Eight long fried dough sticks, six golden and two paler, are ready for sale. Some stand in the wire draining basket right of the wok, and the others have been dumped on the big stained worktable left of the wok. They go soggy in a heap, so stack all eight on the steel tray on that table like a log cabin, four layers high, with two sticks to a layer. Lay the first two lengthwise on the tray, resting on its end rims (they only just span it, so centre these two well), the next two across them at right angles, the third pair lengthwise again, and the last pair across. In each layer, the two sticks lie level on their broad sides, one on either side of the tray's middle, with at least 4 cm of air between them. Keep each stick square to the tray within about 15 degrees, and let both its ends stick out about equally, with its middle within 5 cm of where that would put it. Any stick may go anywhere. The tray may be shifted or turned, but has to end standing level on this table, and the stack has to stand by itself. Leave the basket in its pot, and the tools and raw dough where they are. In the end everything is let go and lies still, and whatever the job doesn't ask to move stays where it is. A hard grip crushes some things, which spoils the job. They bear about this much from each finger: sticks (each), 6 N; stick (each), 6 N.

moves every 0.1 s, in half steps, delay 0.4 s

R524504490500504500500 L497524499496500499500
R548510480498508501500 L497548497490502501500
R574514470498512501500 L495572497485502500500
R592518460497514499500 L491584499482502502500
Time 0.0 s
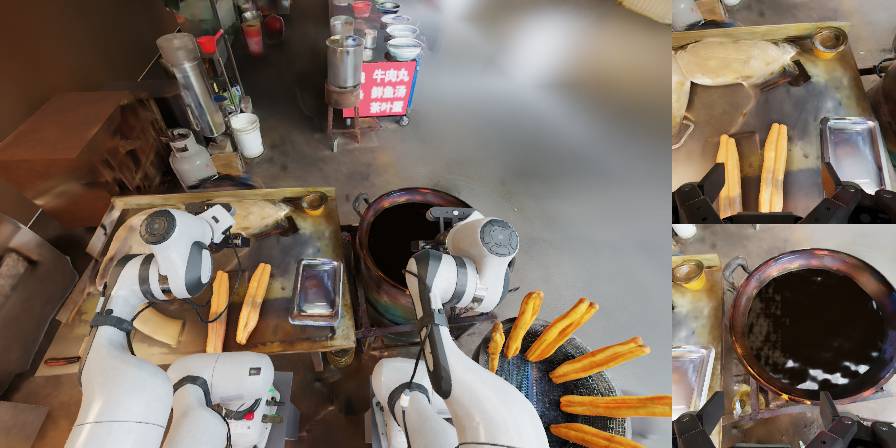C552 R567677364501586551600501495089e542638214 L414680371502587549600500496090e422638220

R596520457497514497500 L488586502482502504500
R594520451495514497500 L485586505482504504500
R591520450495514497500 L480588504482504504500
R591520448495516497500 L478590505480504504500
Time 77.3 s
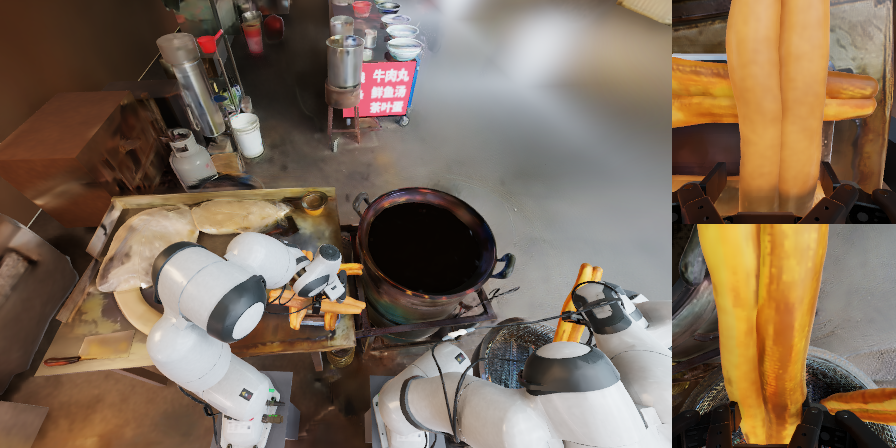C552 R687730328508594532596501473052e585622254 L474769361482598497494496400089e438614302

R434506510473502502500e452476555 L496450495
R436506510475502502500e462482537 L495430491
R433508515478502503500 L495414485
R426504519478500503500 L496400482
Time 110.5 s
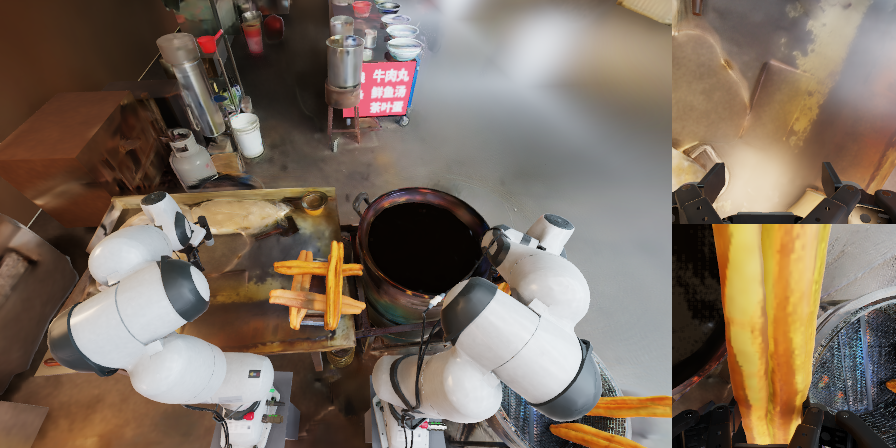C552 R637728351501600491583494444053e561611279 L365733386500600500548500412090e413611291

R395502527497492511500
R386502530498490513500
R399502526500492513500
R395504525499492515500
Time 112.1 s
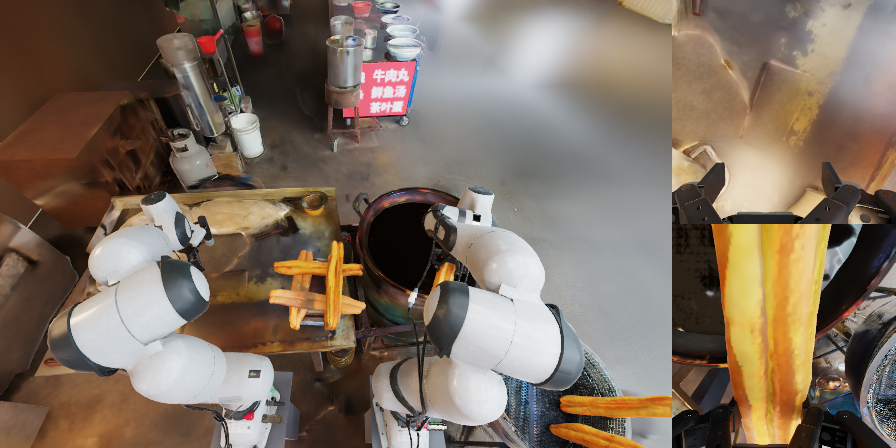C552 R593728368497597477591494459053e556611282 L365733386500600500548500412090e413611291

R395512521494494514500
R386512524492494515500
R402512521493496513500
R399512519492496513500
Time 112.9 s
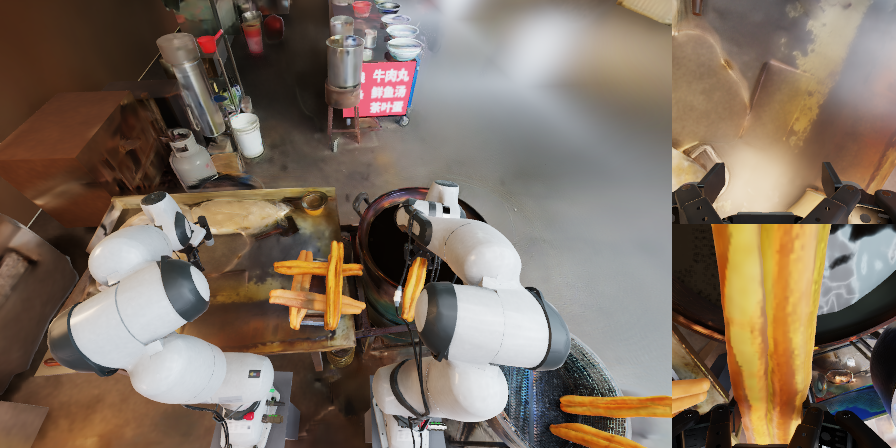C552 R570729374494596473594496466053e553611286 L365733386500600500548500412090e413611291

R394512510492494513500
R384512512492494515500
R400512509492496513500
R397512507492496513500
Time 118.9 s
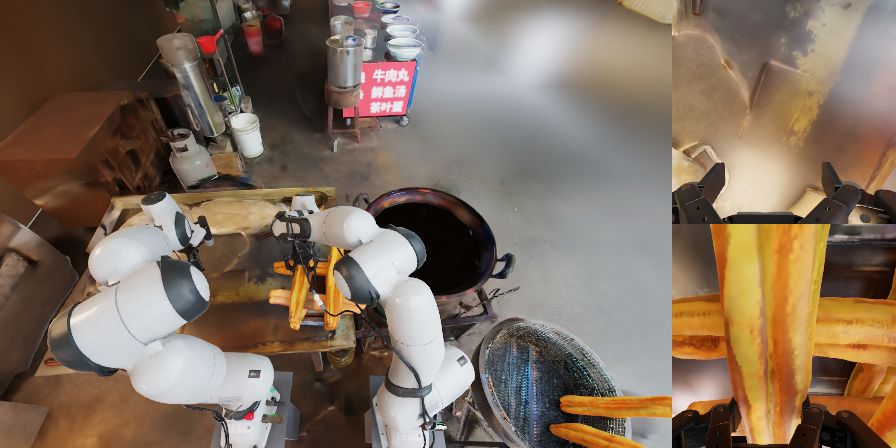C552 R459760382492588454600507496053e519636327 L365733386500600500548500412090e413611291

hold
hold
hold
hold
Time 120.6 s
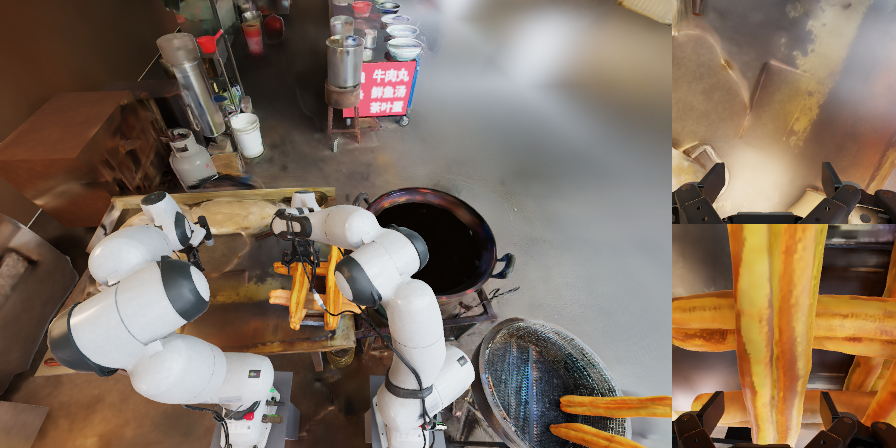C552 R459754383491589455600508496089e521633325 L365733386500600500548500412090e413611291

R588476479501518491500
R587484483503520491500
R594486487507520489500
R580486489507518489500
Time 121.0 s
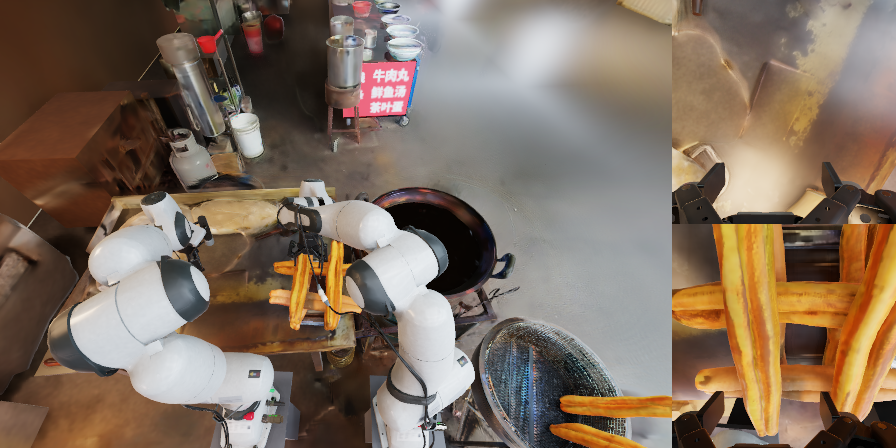C552 R469741383490590458599507491089e526625317 L365733386500600500548500412090e413611291

R587486489507518489500
R593486489508518487500
R604488490508520487500
R590490492508516487500
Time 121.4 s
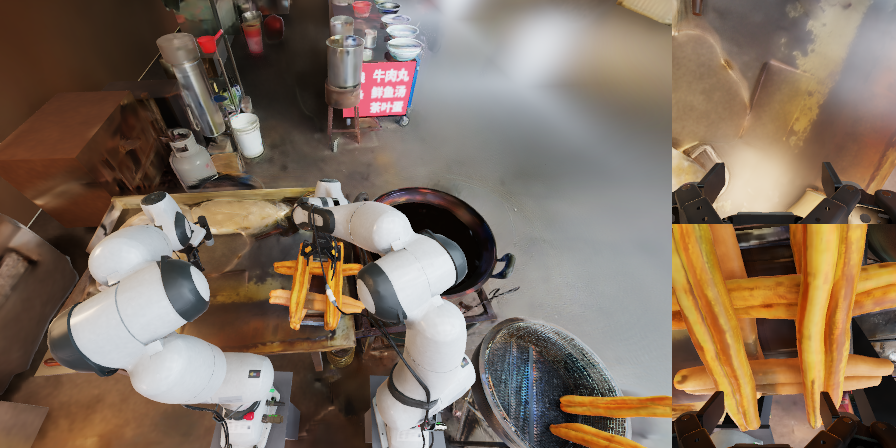C552 R481739381488591460599505484089e532621312 L365733386500600500548500412090e413611291

R594490493508516487500
R599490494510516484500
R607490493510518484500
R592490494508516485500
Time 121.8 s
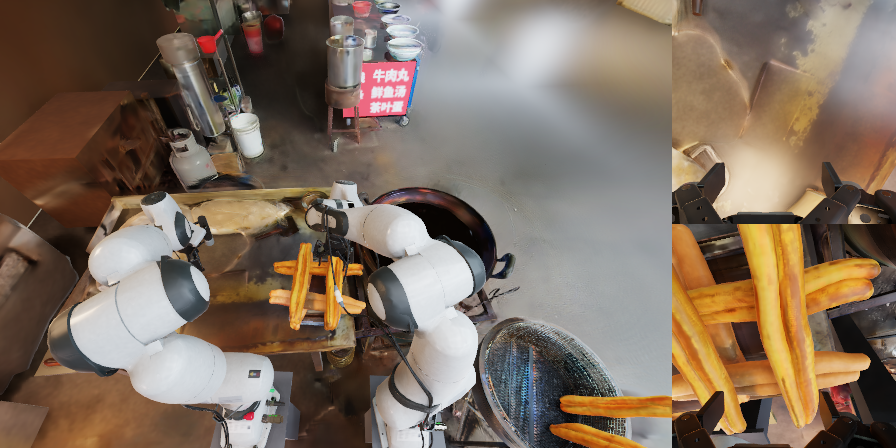C552 R492738380486592463597505475089e536617306 L365733386500600500548500412090e413611291

R594488493508516485500
R597488494510518484500
R605488494510518484500
R591488494510516484500
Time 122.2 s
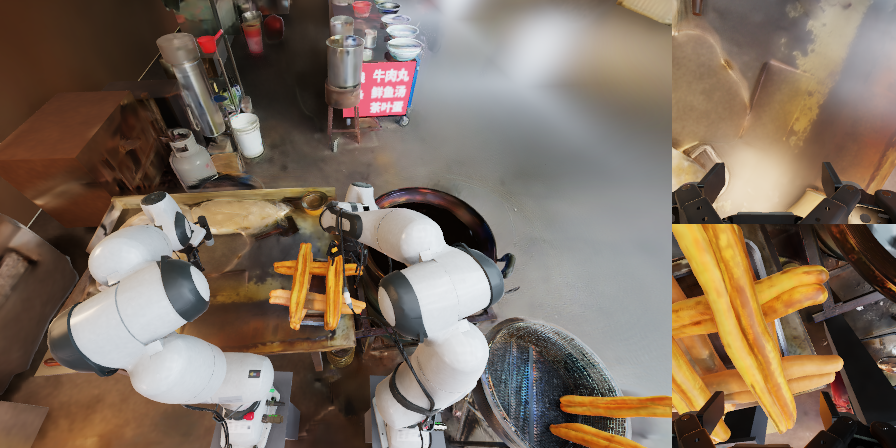C552 R505738379486593467595503468089e541615301 L365733386500600500548500412090e413611291

R594488493508516485500
R597486494510516484500
R605486494510518484500
R591486494508516485500
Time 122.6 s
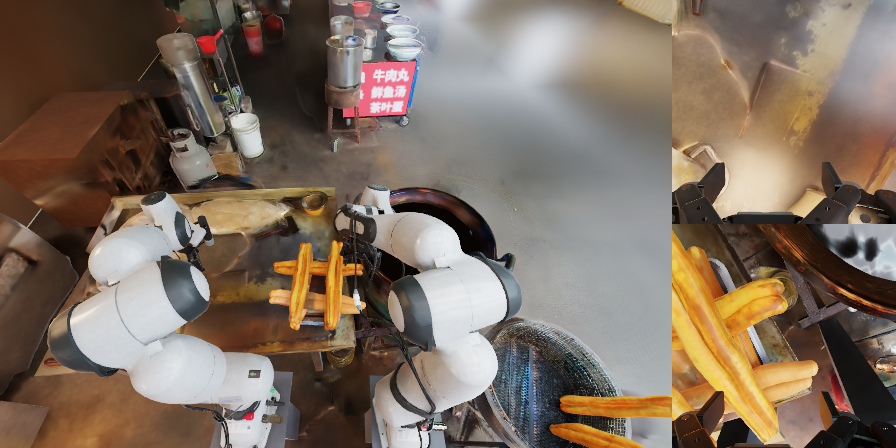C552 R517738378486595471592502461089e544613296 L365733386500600500548500412090e413611291

R594486491508516485500
R598486492508518485500
R606486491510520484500
R592486492508516485500
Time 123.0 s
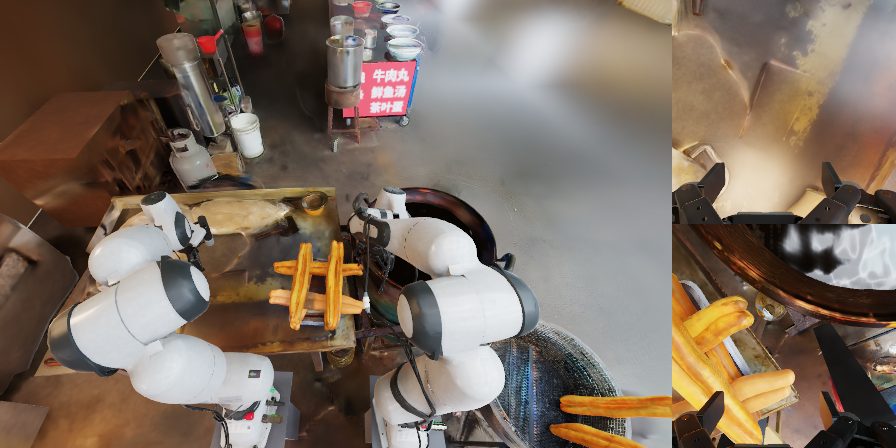C552 R529738377487596475589500454089e548612291 L365733386500600500548500412090e413611291

R593486489508516485500
R595486489508518485500
R605486488509520482500
R591486488508516485500
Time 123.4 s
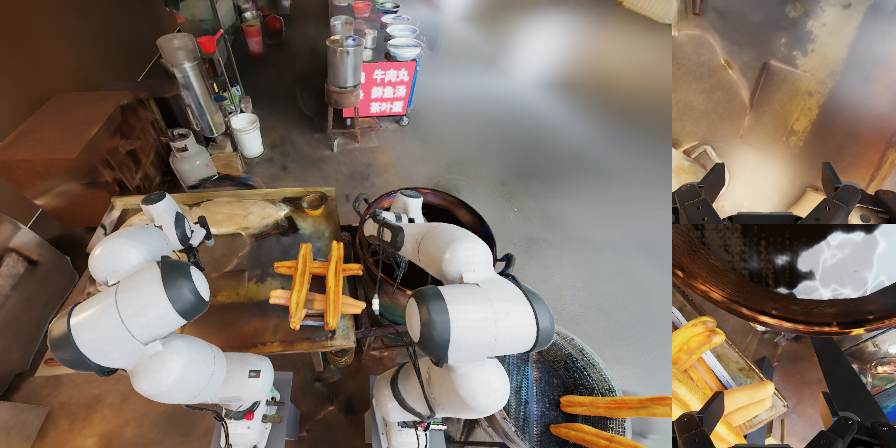C552 R541738376487597479585500447089e550611287 L365733386500600500548500412090e413611291

R592484486508518485500
R595484482507518483500
R605484481507520483500
R589484484506518486500
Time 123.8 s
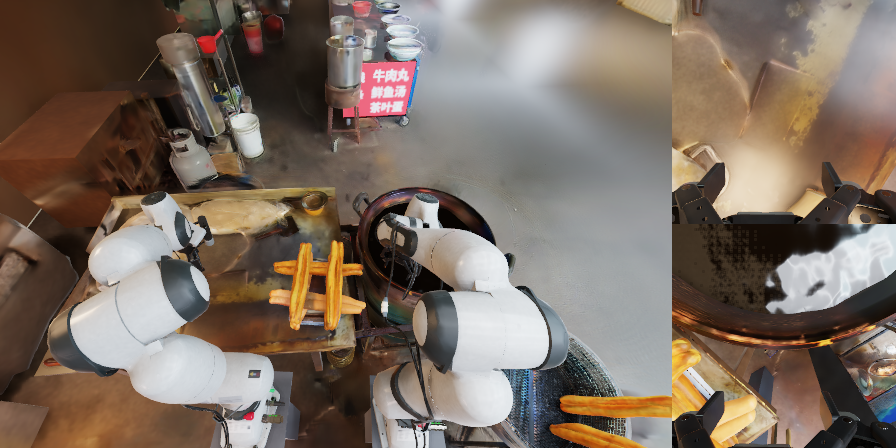C552 R554738374489598483580499440089e553611283 L365733386500600500548500412090e413611291

R592484479506518486500
R596486478505518484500
R605486475507520481500
R590486478505518484500
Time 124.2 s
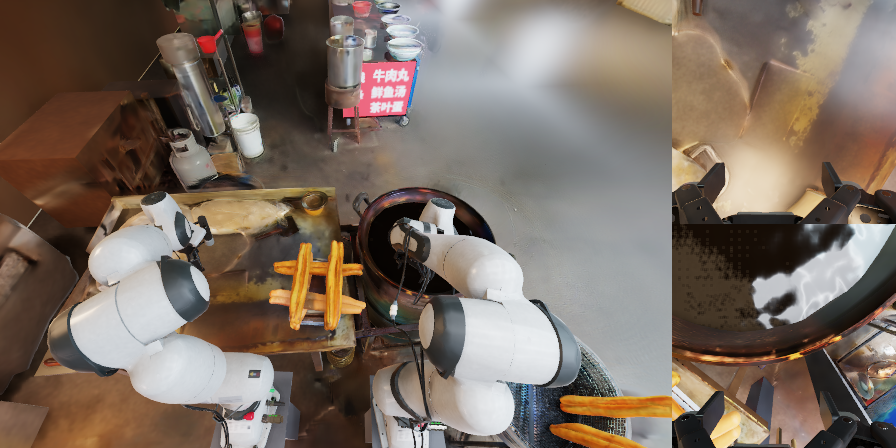C552 R565738372491599487575498434089e554610279 L365733386500600500548500412090e413611291

R591484475505518484500
R592484473505518484500
R602484470507520481500
R588484472505518484500
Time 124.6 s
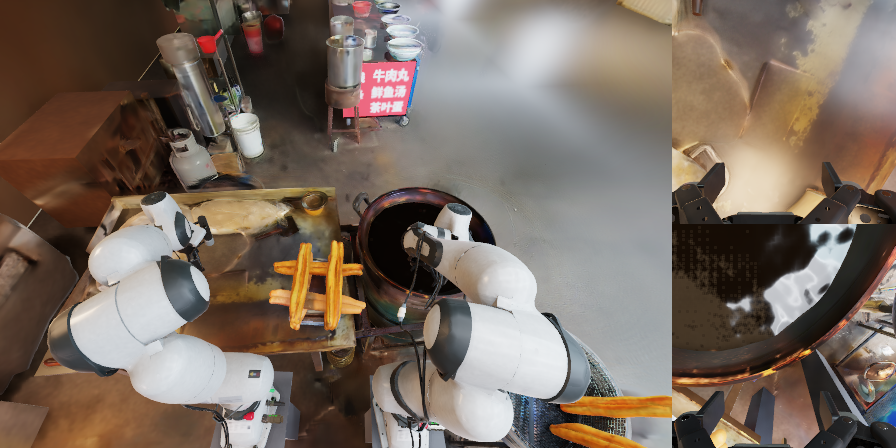C552 R578738369493599490569497428089e555610276 L365733386500600500548500412090e413611291

R588484468505520484500
R592484465505520482500
R601486462505522482500
R586484466503518482500
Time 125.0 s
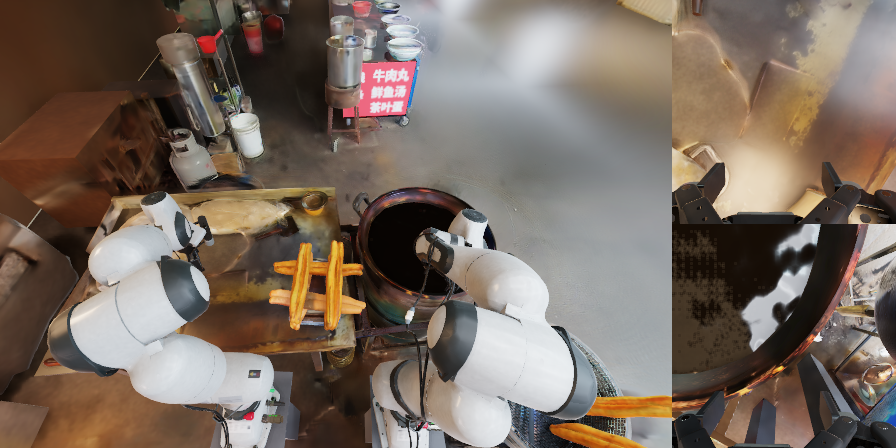C552 R589739365496600493563497423089e556610273 L365733386500600500548500412090e413611291

R587486464503518482500
R590486461503520482500
R597486457505522482500
R584484461503518484500
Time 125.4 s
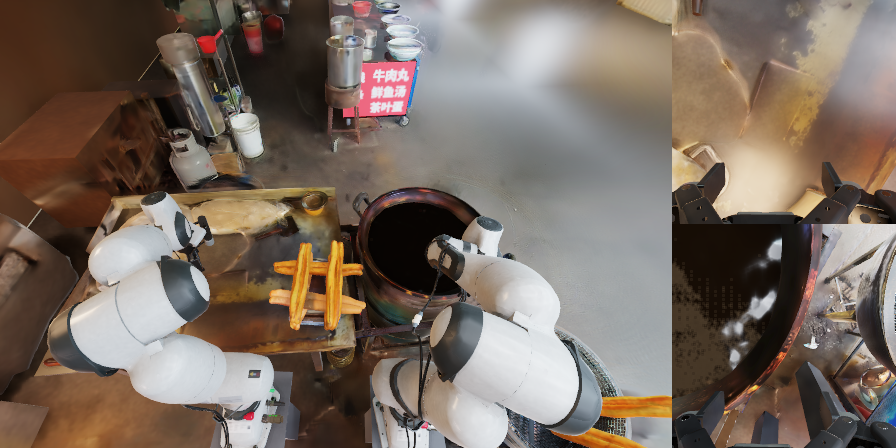C552 R600739361500600495556496417089e556611271 L365733386500600500548500412090e413611291

R585484456503518482500
R586484454503518482500
R595486449502522480500
R580486456501518483500
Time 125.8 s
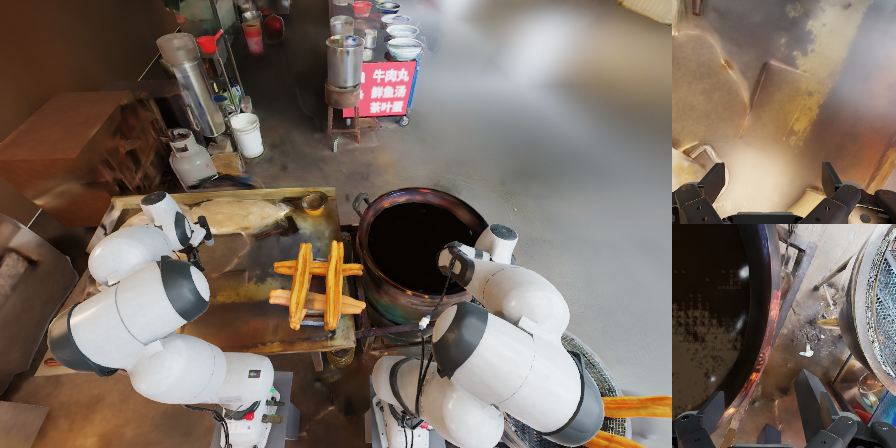C552 R612740355504600497548496413089e556611270 L365733386500600500548500412090e413611291

R582486453501518483500
R585488450501520483500
R593490443500522481500
R580490449499518484500
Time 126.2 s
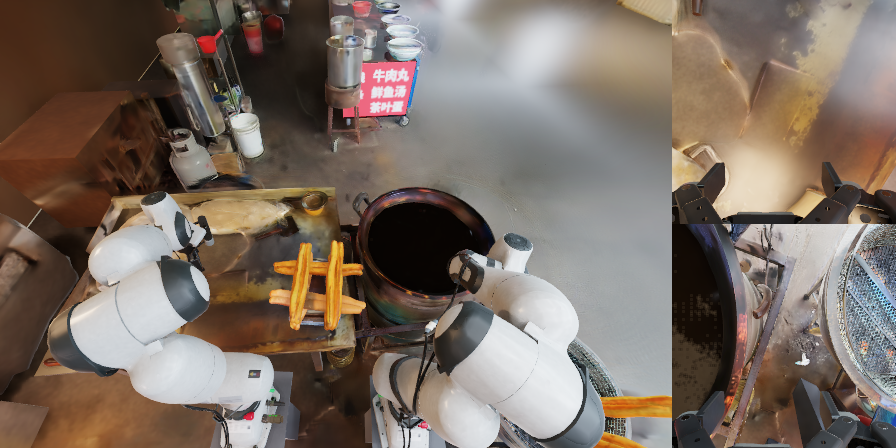C552 R622740349509600499541495409089e556611269 L365733386500600500548500412090e413611291

R582494447499518484500
R585496444498520482500
R593498437496522482500
R581498445495518485500
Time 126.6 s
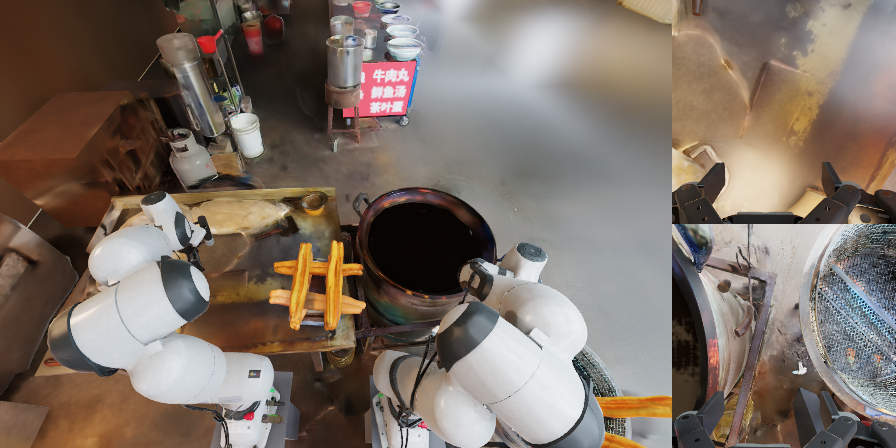C552 R632740342513599500533496406089e556611268 L365733386500600500548500412090e413611291

R584502442495518485500
R588502439495520483500
R596504432494522481500
R584502442493518483500
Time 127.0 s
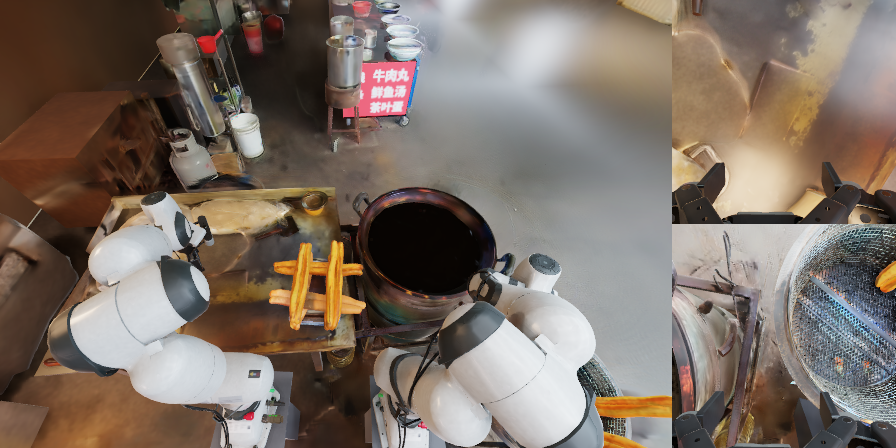C552 R641740335518598501524496403089e556611267 L365733386500600500548500412090e413611291

R586502439493518483500
R589500436493520483500
R599500429493522483500
R589498438493518483500
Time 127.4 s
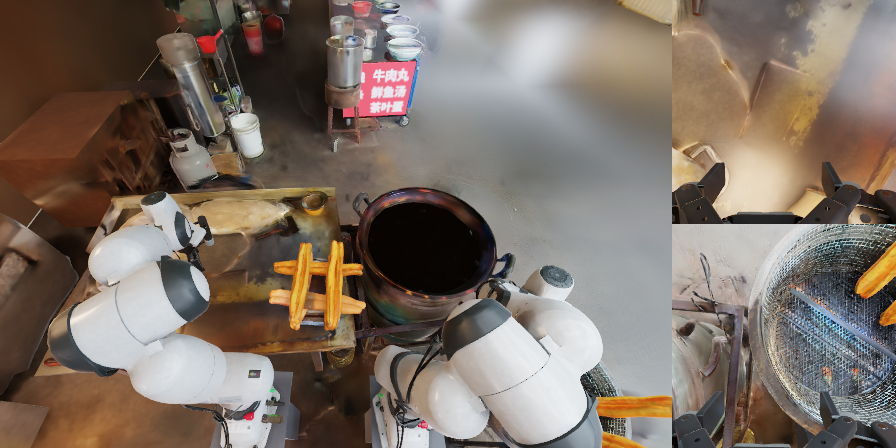C552 R650741327523597500516497401089e557611268 L365733386500600500548500412090e413611291

R593500435493518483500
R595500434493518483500
R598502427493520483500
R589500436491518486500
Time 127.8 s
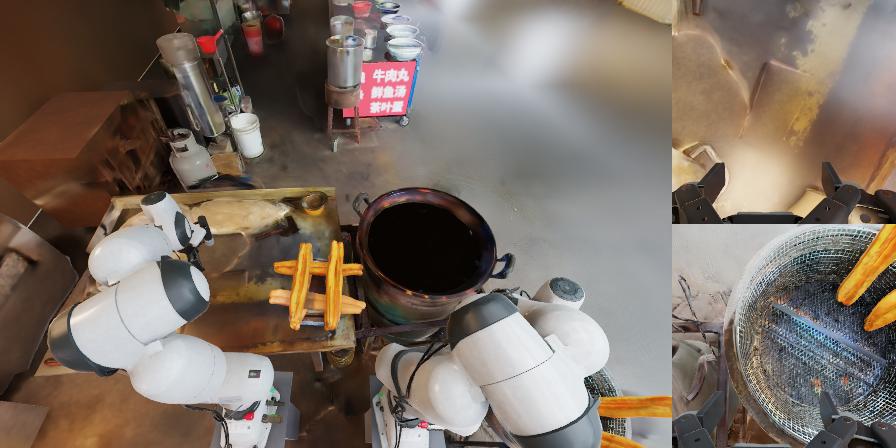C552 R658742318527596499507497400089e559611270 L365733386500600500548500412090e413611291

R590502434491518486500
R592502433491518484500
R598504427491520484500
R587504437489516487500
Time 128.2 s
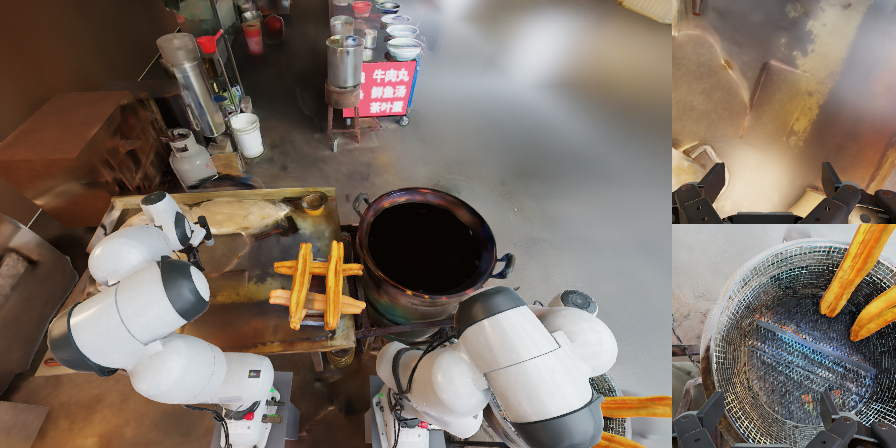C552 R667743310532595498499498400089e562611272 L365733386500600500548500412090e413611291

R591508436489516485500
R593510435491518484500
R599512429492518482500
R587512437491514484500
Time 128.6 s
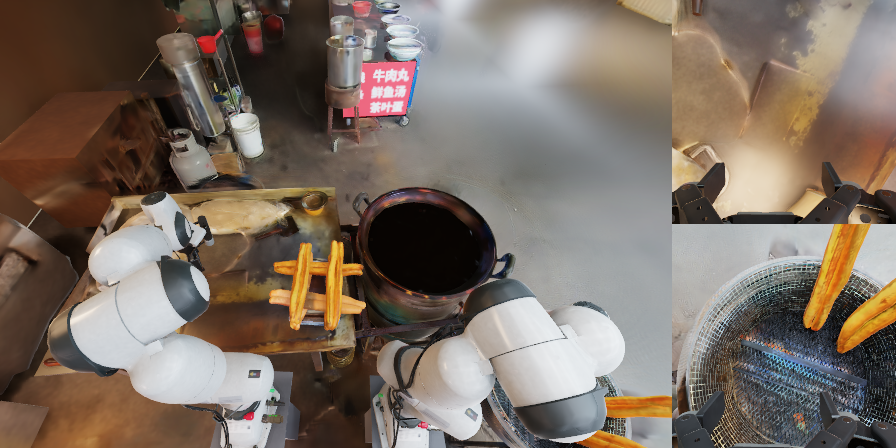C552 R676744301537593495490498401089e566612276 L365733386500600500548500412090e413611291

R589518438490514482500
R592524439490516482500
R597528436490516480500
R586526446490512482500
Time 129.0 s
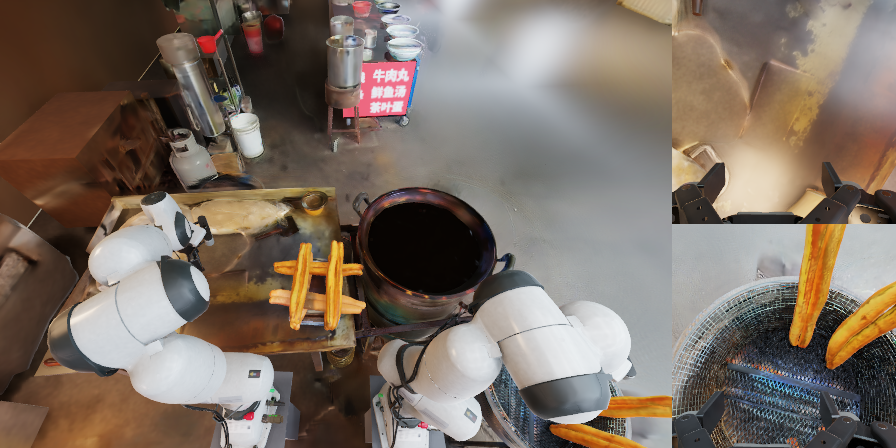C552 R685745293542590492482499402089e572614281 L365733386500600500548500412090e413611291

R589536449490510480500
R584540454489508478500
R583542457489508478500
R577542465488508481500
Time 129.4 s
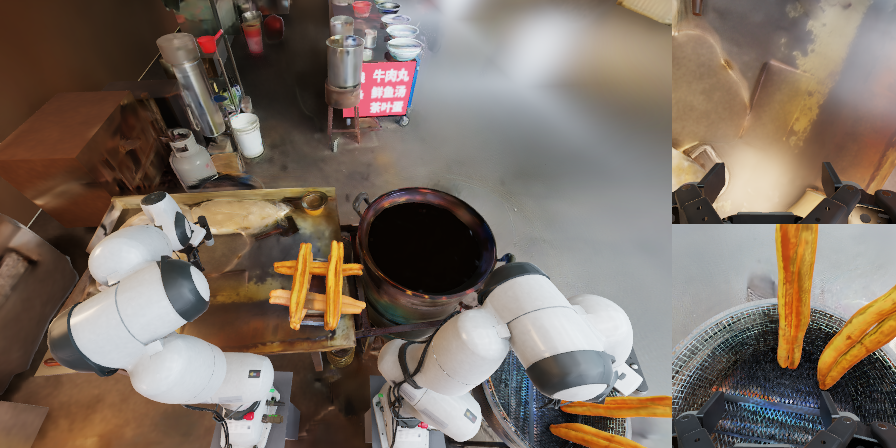C552 R694748284548587488474501403089e580618288 L365733386500600500548500412090e413611291

R564532478489506487500
R557528488490504488500
R551522494492502488500
R544520494492502488500
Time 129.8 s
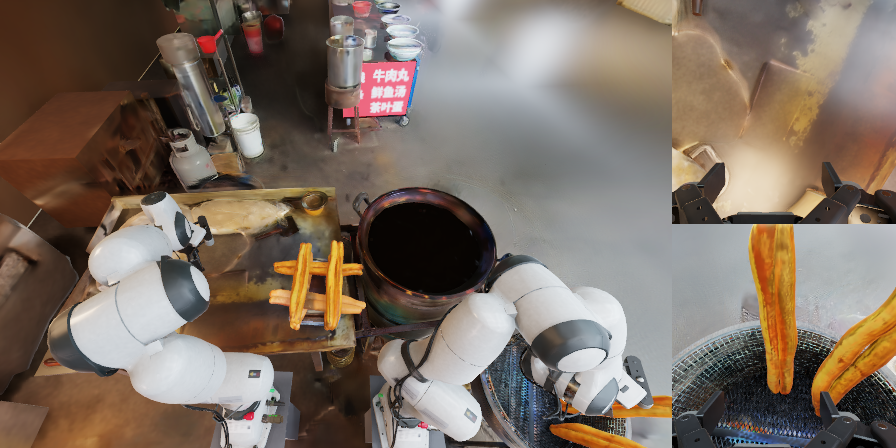C552 R702753277556581484470502405089e589625298 L365733386500600500548500412090e413611291

R540520494493502490500
R536520495493502490500
R537520497495502491500
R535520497495502491500
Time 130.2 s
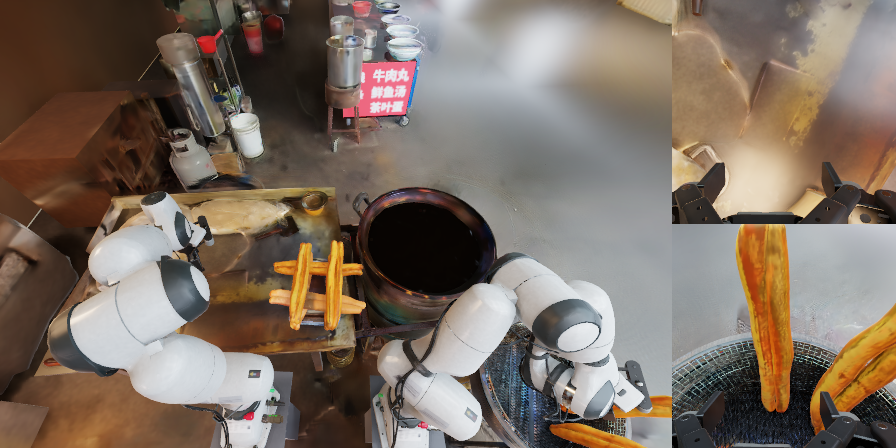C552 R707757275560578481468502405089e596633306 L365733386500600500548500412090e413611291

R535520497495502491500
R531516499494502494500
R526512502494500495500
R523508505
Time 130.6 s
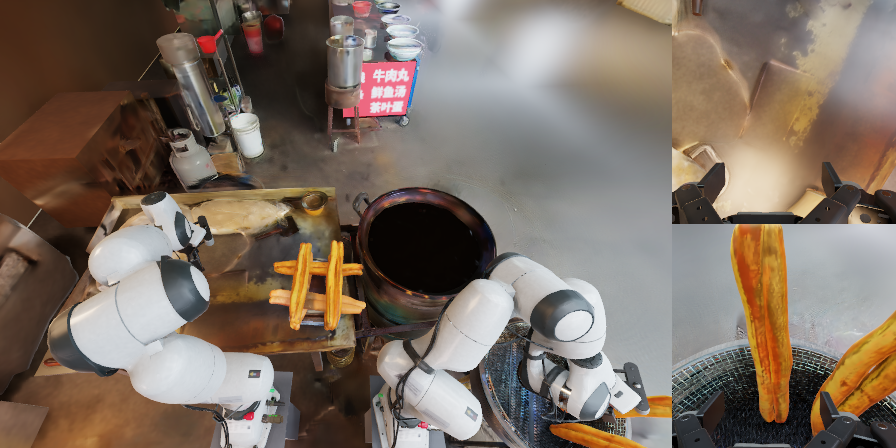C552 R709759273563575480467502405089e599638311 L365733386500600500548500412090e413611291

R521506506
R518504505
R518504505
R516506503
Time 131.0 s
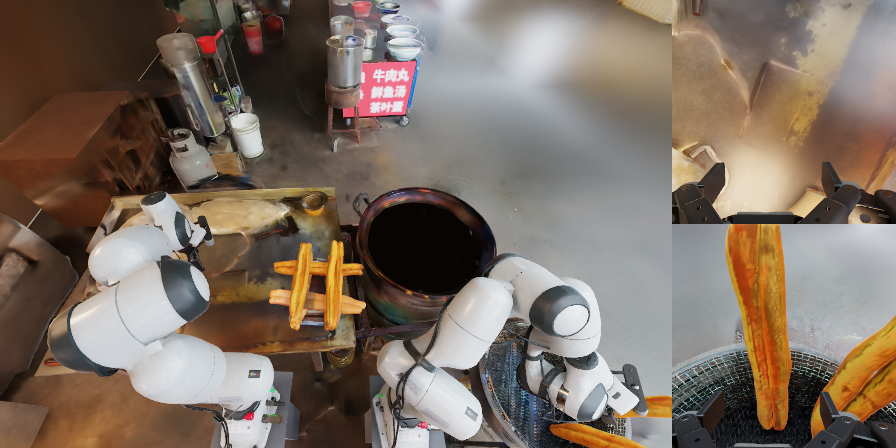C552 R711761273565573479467502406089e601642313 L365733386500600500548500412090e413611291

R511508503
R506506498
R501504497
hold
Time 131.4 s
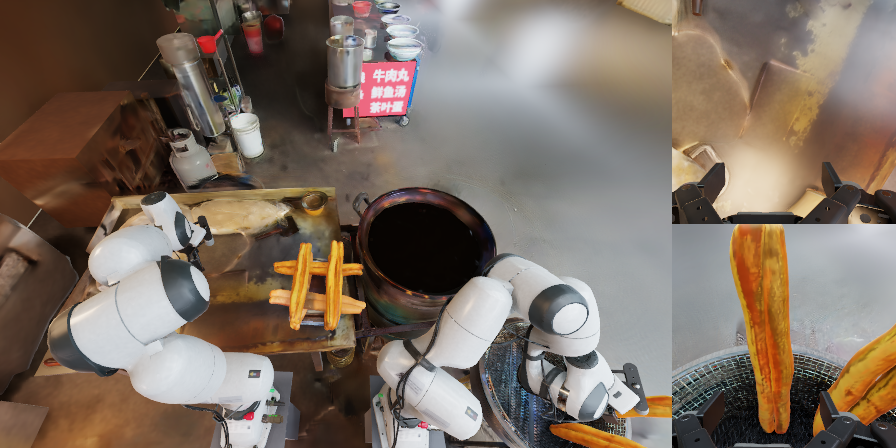C552 R712760273566572479467502405089e601643314 L365733386500600500548500412090e413611291

R497498497
R496496499
R496498499
R496498501
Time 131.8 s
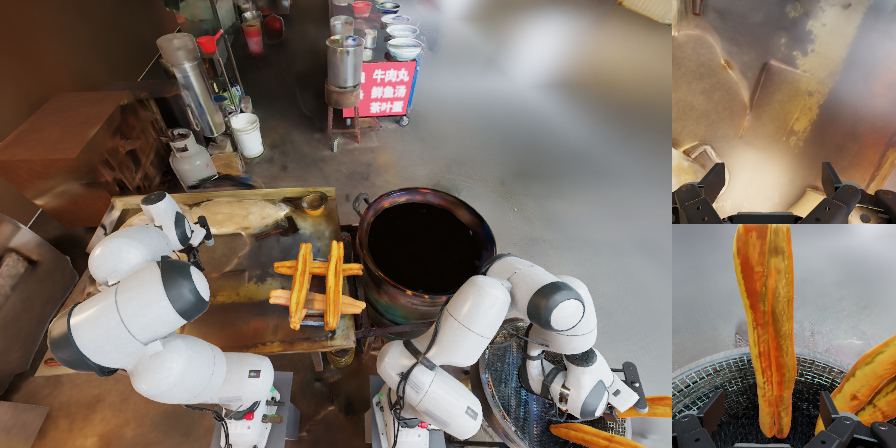C552 R714762273566572478468500405089e602645316 L365733386500600500548500412090e413611291

R496498501
R496498501
R496498501
R496498501
R508512499
R522524495
R536538493
R549548489504500499500
R556554484
R557558480
R553558483
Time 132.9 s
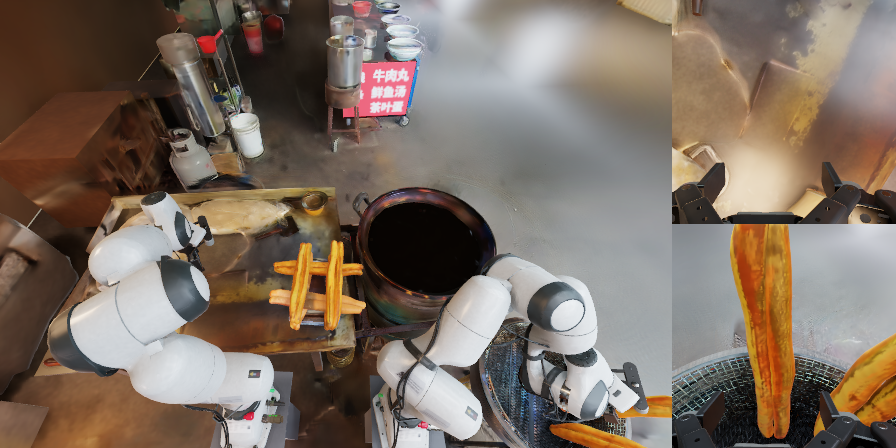C552 R714762273565572477467500406089e603646315 L365733386500600500548500412090e413611291

R548556487
R541552491
R537548492
R531542492
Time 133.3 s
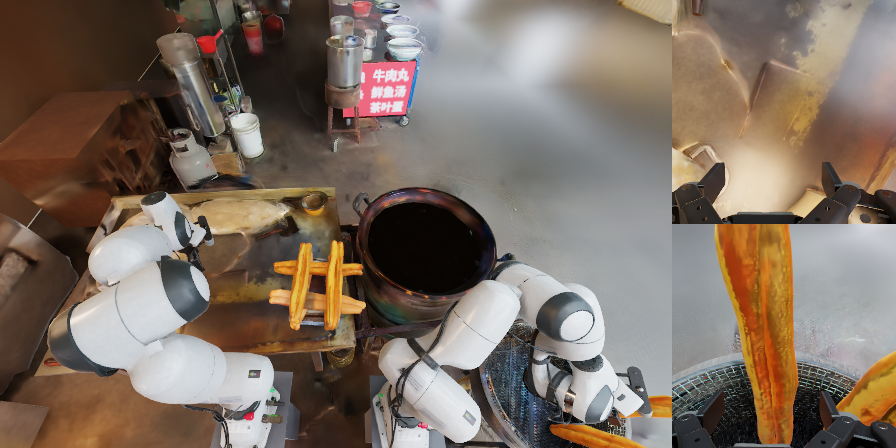C552 R720767271565573478466502406089e607649312 L365733386500600500548500412090e413611291

R527536493
R521530493
R515526495
R511524496
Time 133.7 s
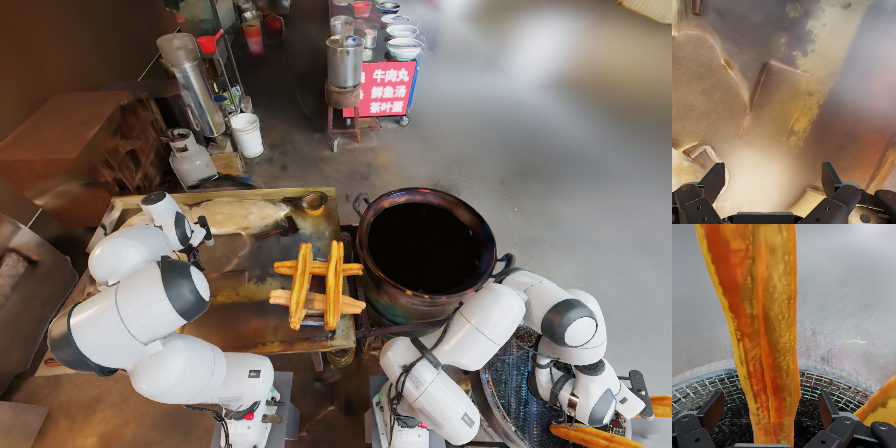C552 R724772270565572478467501406089e612654311 L365733386500600500548500412090e413611291

R507522496
R507522496500500500460
R505520496500500500460
R505514496500498500460
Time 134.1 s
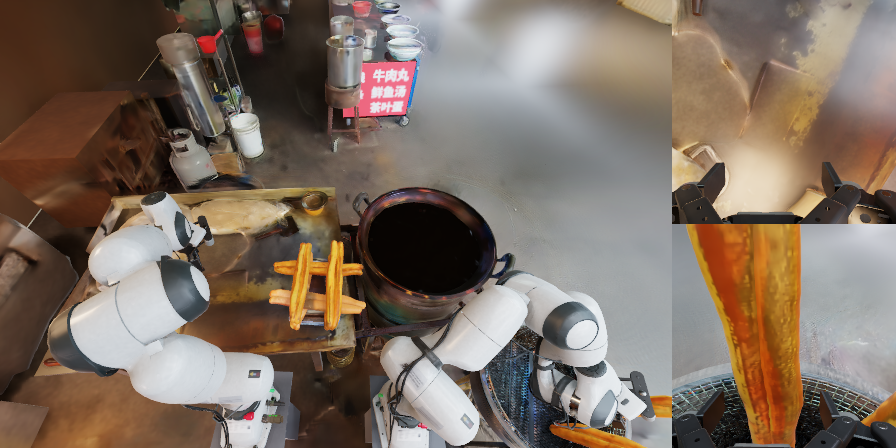C552 R726773270566572478467501406089e613657310 L365733386500600500548500412090e413611291

R504508499500498500476
R503500501502498499492
hold
hold
